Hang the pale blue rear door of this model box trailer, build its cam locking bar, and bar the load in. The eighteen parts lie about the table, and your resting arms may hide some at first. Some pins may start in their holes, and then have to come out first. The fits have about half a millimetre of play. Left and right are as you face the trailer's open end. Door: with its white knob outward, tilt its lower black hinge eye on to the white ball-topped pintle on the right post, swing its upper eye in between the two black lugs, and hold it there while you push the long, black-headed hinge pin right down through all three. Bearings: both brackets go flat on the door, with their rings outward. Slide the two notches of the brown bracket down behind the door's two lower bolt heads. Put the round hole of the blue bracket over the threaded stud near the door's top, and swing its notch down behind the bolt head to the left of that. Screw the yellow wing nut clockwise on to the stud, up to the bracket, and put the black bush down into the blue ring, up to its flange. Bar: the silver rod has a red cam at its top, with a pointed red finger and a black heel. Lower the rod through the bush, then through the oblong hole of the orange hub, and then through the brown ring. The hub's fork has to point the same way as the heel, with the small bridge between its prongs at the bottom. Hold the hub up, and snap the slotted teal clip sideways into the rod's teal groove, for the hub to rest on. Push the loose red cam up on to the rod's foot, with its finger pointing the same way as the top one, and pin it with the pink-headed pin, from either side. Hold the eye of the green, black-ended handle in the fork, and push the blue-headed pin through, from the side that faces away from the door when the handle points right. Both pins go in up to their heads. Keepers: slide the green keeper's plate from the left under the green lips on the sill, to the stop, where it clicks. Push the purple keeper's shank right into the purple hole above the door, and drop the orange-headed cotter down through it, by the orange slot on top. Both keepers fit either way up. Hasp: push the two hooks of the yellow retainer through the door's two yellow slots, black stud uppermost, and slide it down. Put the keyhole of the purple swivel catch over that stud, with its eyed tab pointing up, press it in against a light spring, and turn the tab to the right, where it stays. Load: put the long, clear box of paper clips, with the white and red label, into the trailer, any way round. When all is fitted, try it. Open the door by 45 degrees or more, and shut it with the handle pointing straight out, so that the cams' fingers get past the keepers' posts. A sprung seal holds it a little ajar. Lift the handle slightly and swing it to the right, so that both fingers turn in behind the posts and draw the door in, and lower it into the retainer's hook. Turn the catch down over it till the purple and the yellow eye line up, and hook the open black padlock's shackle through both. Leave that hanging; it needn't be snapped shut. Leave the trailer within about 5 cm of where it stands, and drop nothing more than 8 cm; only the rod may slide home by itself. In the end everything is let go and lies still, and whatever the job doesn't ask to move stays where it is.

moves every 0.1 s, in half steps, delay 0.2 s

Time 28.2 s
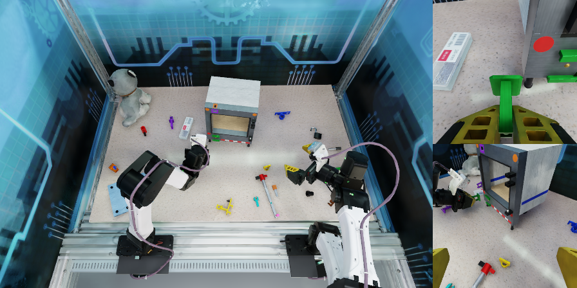C559 R563690351434531568571499570093 L479735389513545588599501485009

hold
hold
hold
hold
L508502504
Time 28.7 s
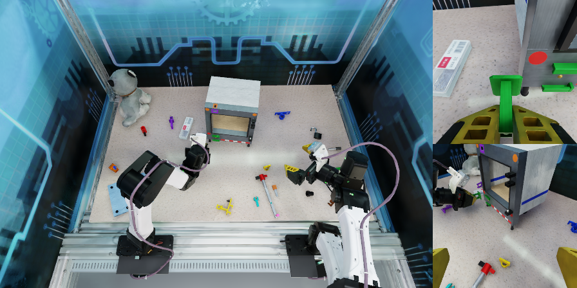C559 R563690351434531568571499570093 L480734390514543589599499485009

L516502505500500502493
L516502505
L514508503
L510512501498498502493
L512512501
L514512499498500504493
L514510499
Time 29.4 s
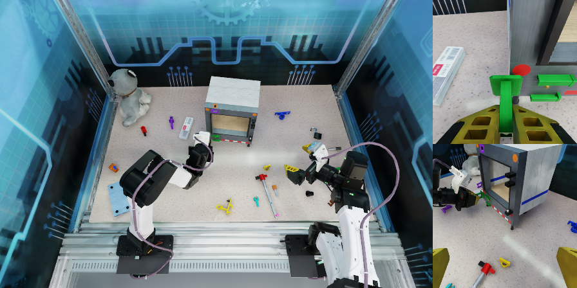C559 R563690351434531568571499570093 L484733391514541590599499485009

L510510499
L504510500
L500508500
L498508500
L498508500
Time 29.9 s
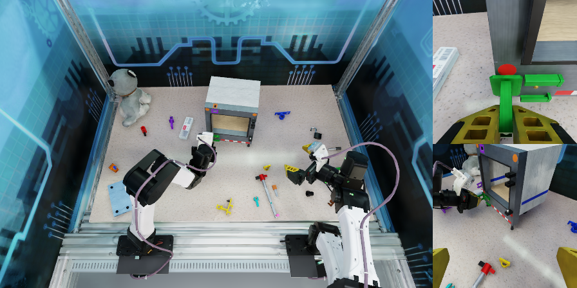C559 R563690351434531568571499570093 L486733391514541590599499485009

L498508500
L498508500
L500508500
L498508500
L498508500
L498506500
L498506500
L500504500
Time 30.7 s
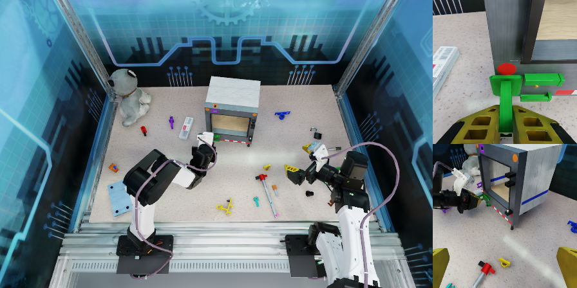C559 R563690351434531568571499570093 L486733391514541590599500485009

hold
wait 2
L506500498
L512500495
L512500497
L516500497
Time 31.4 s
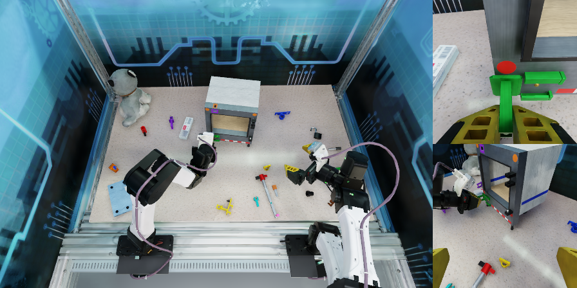C559 R563690351434531568571499570093 L486734391513542590599501485009

L518498495500502498493
L516498495
L516498495
L516498495
L516498495
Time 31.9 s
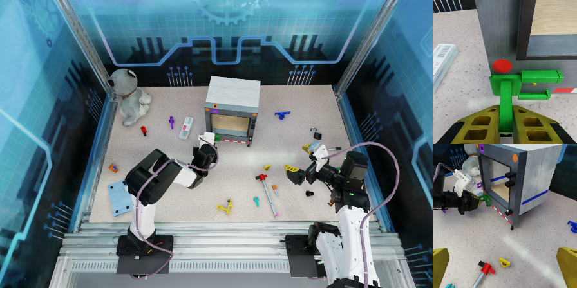C559 R563690351434531568571499570093 L487734391512542590599501486009

L516498495
L514498495
L506500498
hold
hold
L508498498
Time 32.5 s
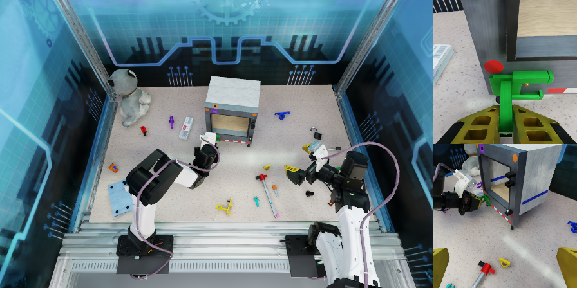C559 R563690351434531568571499570093 L489734391514542590599500485009

L512498497500504500493
L518498497
L524498497
L522498497500506500493
L524498497
L526498496
L524498497
L522498497
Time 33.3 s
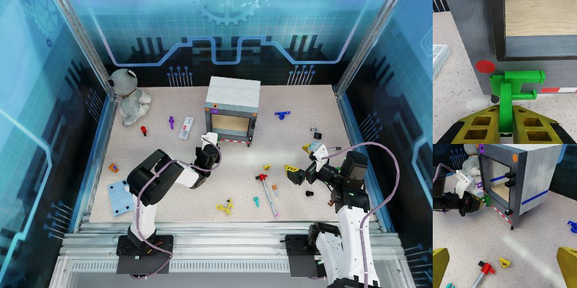C559 R563690351434531568571499570093 L490734391514543589599500484009

L518498497
L516498497
L516498497
L514498499
L514498499
L512498499
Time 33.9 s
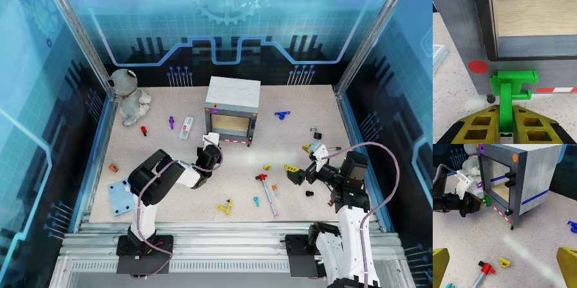C559 R563690351434531568571499570093 L492734391514542589599501484009

L510498499
L508498500
L508498500
L508498500
L506498500
L506498500
L506498500
L506498500
L506498500
L504498500
L504498500
L504498500
L504498500
L504498500
L504498500
L500496500500504498493
L494492498498508498493
L494492498498508496493
L500492496498508498493
L506494496498510498493
L512494493498510498493
L512492493498510498493
L510492493498510498493
L510492495498510498493
L510492493498510498493
L510492493498510498493
L510492493498510498493
L510492493498510498493
L510492495498510498493
L510492495498510498493
L510492495498508498493
L510492495498508498493
L510492495498508498493
L510492495498508498493
L510492495498508498493
L502492498498508498493
L496492500496508498493
L494494500496508498493
L500494498496508498493
L506494498496508498493
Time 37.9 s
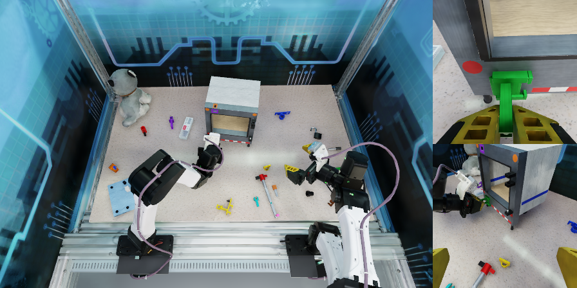C559 R563690351434531568571499570093 L493734390515543589599500483008

L512494495496508498493
L512492495496508498493
L510494495496508498493
L510494495496508498493
L510494495496508498493
L510494495496508498493
L510494495496508498493
L510494495496508498493
L510494495496508498493
L510494495496508498493
L510492495496508498493
L510494495496508498493
L510494495496508498493
L510494495496508498493
L510494495496508498493
L504492498496506498493
L498492500496506498493
L494494500496506498493
L500492498496508498493
L506492498496508498493
L512492495496508498493
L512494495496508498493
L512492495496508498493
L512492495496508498493
L512492495496508498493
L512492495496508498493
L512492495496508498493
L512492495496508498493
L512492495496508498493
L512492495496508498493
L512492495496508498493
L512492495496508498493
L512492495496508498493
L512492495496508498493
L512492495496508498493
L504492498496508498493
L498494500496508498493
L494492500496506498493
L500494498496508498493
L506494498496508498493
L512492495498508498493
L514492495498508498493
L514492495496508498493
L514492495498508498493
L514492495498508498493
L512492495496508498493
L512492495496508498493
L514492495498508498493
L512492495498508498493
L512492495498508498493
L514492495498508498493
L514492495496508498493
L512492495496508498493
L514492495498508498493
L514492495498508498493
L514496495498506498493
L516498495500504498493
L522498495500506496493
L528496492500508496493
L530494492500510496493
L534494492500512494493
L534494492500512494493
L532494492500512494493
L532494492500512494493
L532494492500512494493
L532494492500512494493
L532494492500512494493
L532494492500512494493
L532494492500512494493
L532494492500512494493
L532494492500512494493
L532494492500512494493
L532494492500512494493
L532494492500512494493
L534494492500508494493
L533496490500506496493
L533496490500502496493
L531496490500500496493
L530496492
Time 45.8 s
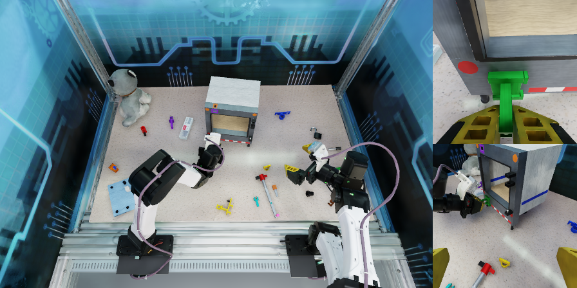C559 R563690351434531568571499570093 L493734390515543589599500484008

L530496492500504494493
L528496492500510494493
L526494494500514494493
L526494492500518496493
L526494492500520496493
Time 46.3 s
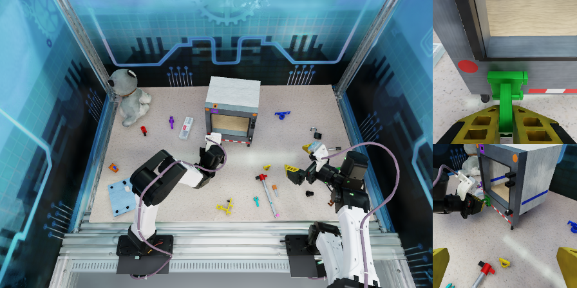C559 R563690351434531568571499570093 L494734390512543589599500486008

L526494492500520496493
L526494492500520496493
L526494492500520496493
L526494492500520496493
L526494492500520496493
L526494492500520496493
L526494492500520496493
L526494492500520496493
L526494492500520496493
L526494492500520496493
L526494492500520496493
L526494492500520494493
L526494492500520494493
L518496495500514496524
L512496495500510496524
L504498498500504498518
L480498505502492502500
L474500506502486504500
L470500508502484504500
L470500508502484504500
L470500508502484504500
L470500508502484504500
L470500508502484504500
L472500506502486504500
L474500506500486504500
L474500504500488504500
L474502504500488504500
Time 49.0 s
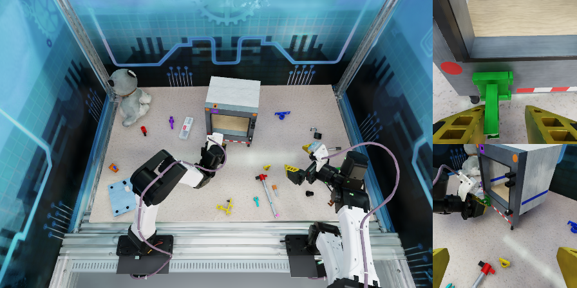C559 R563690351434531568571499570093 L496734390517543589598498482032

L476506499498490504500
L478506499498492504500
L484508499498496504500
L488508497
L492506496
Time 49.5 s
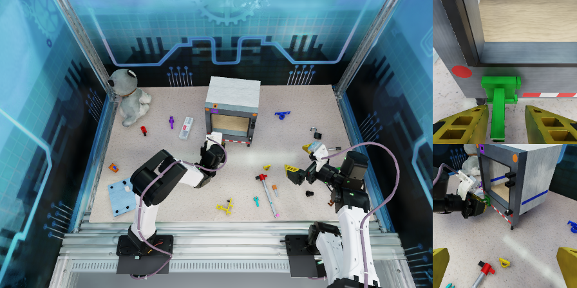C559 R563690351434531568571499570093 L495733391513542590599499486032

L494506496
L494506496
L496506494
L498504496
hold
hold
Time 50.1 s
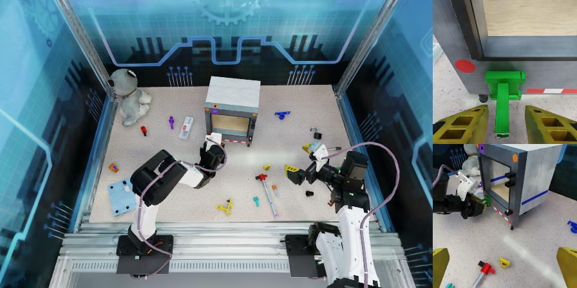C559 R563690351434531568571499570093 L494734390513543589599500486032

hold
L502496500
L502496500
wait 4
L500486474
L501476448
L494462430
L495448426
L474448433506498494530
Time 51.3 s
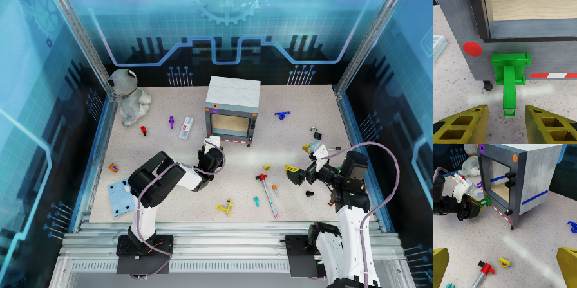C559 R563690351434531568571499570093 L493734384513545588599502484032

L452460437504496494530
L440470444502496494516
L432478462504496494500
L423482479506498494500
L423486491506500494500
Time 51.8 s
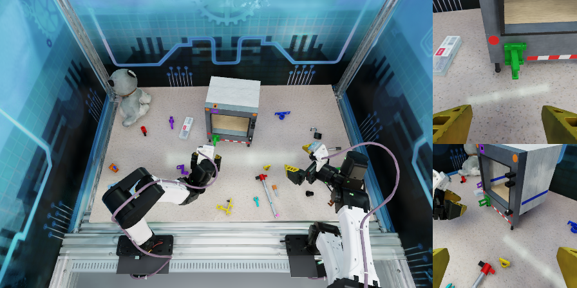C559 R563690351434531568571499570093 L486727371516543589598500482061

L433488522510502493500
L451486549512506493500
L462492562514508493500
L462502566512510495500
L466510566512514497500
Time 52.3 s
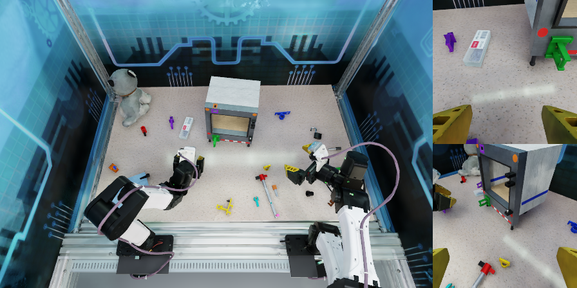C559 R563690351434531568571499570093 L467728373512542590599499488061

L466504568512514497500
L476496570516514495500
L488486569518514495500
L496480568520514495500
L500478560518512495500
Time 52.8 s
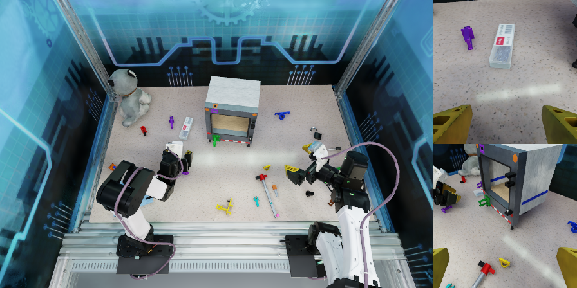C559 R563690351434531568571499570093 L456735382511544589599500488061

L501478550516510497500
L507482544514508497500
L510486539514508497500
L512490537512506497500
L510492537512504497500
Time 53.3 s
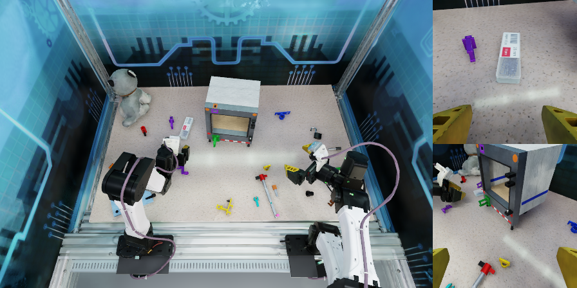C559 R563690351434531568571499570093 L454736389515541590599500484061

L510490537512504497500
L508490538512504497500
L506488534510504497500
L506486530510502497500
L506484526510502497500
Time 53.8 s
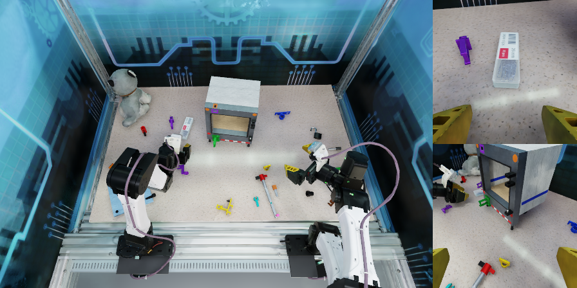C559 R563690351434531568571499570093 L455738392516541590599500483061

L505488522510502497500
L505488520508502498500
L505488520508502498500
L505486520508502498500
L505488516508502498500
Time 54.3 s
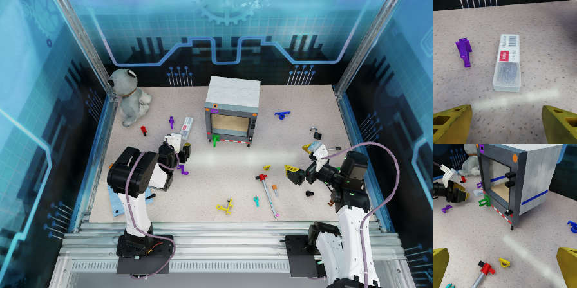C559 R563690351434531568571499570093 L455738393516540590599500483061

L503492510506502498500
L500496506
L500496502
hold
hold
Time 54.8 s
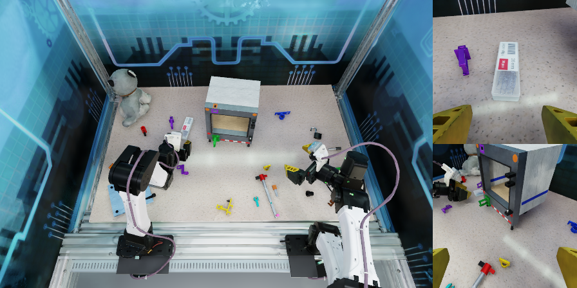C559 R563690351434531568571499570093 L455736396517537591598499482061

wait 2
L503512516500504500500
L504522528500506500500
L504528534500508500500
L506526528500508500500
L507518522500506500500
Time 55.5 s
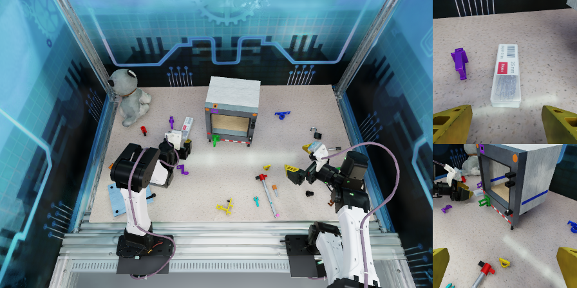C559 R563690351434531568571499570093 L456739399519537591598499480061

L507512520
L505510516500504500500
L503510510
L503512510
L503512510
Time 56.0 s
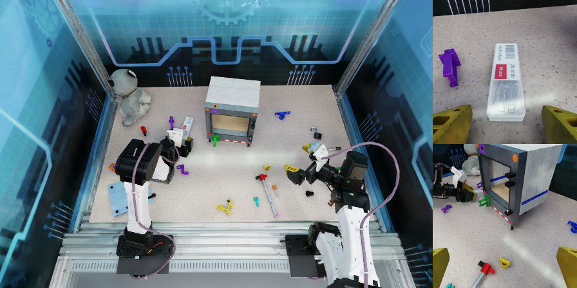C559 R563690351434531568571499570093 L457741403522536591597499477061

L503512514
L503512510
L502512506
L500514500
L500514498
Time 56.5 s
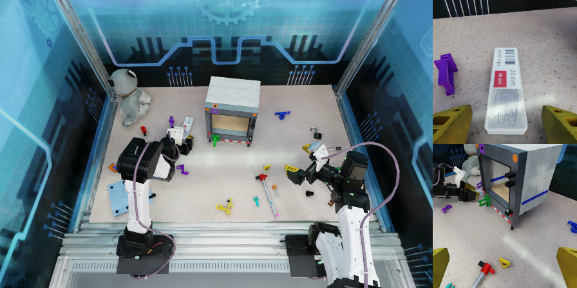C559 R563690351434531568571499570093 L457741406522535591597499477061

L500514496
L500514496
L500514496
L500512498
L500508498
L500504498
